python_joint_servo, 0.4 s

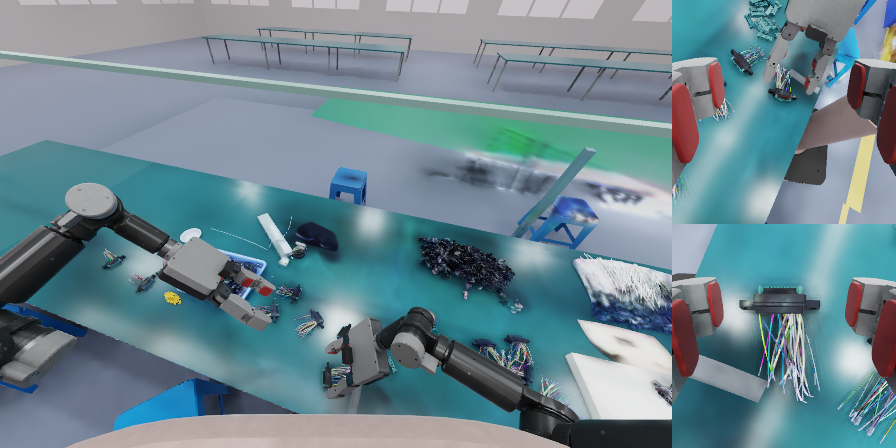R joints -85 103 -144 72 17 -64 137, 277 -5 69, -5 48 -87, 100 4 -3, 106. L joints -128 -68 121 -80 -82 91 40, 371 175 340, -16 -72 -68, -93 -13 35, 106. Torso joints 242. Base. Camera 80 -2 953, 71 -1 -70, 0 -100 2
right.servo_j([-1.489, 1.802, -2.517, 1.259, 0.292, -1.122, 2.382])
right.gripper.move(0.106)
left.servo_j([-2.231, -1.187, 2.111, -1.402, -1.434, 1.582, 0.706])
left.gripper.move(0.106)
torso.move(0.242)
base.move(0.000, 0.000, 0.000)

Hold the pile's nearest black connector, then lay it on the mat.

right.servo_j([-1.494, 1.691, -2.517, 1.614, 0.329, -1.375, 2.453])
